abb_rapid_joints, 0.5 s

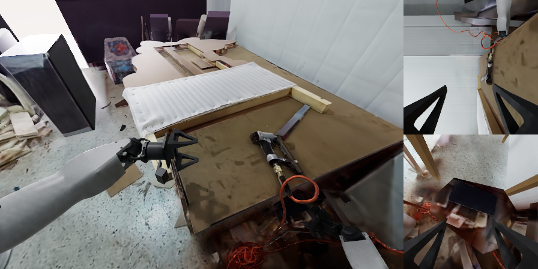R joints 14 -24 -18 72 20 -2 44, 435 -526 -354, 60 21 -77, 56 -80 21, 88. L joints 34 63 -50 -113 -28 -48 -4, 470 79 165, -1 -100 1, 0 -1 -100, 89. Torso joints -271. Base. Camera 156 58 545, 72 0 -70, 0 -100 0
T_ROB_R: MoveAbsJ [14.1,-23.7,-18.1,72.2,19.9,-2.2,44.4], vmax, fine, tool0;
T_ROB_R: g_MoveTo 88.3;
T_ROB_L: MoveAbsJ [33.9,62.7,-49.7,-112.7,-28.3,-48.2,-4.2], vmax, fine, tool0;
T_ROB_L: g_MoveTo 89.1;
Set_torso [-271.0];
Set_base [0.0,0.0,0.0];

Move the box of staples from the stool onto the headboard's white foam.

T_ROB_R: MoveAbsJ [14.9,-14.7,-27.5,69.7,7.3,-0.6,42.1], vmax, fine, tool0;
T_ROB_R: g_MoveTo 89.8;
T_ROB_L: g_MoveTo 89.6;
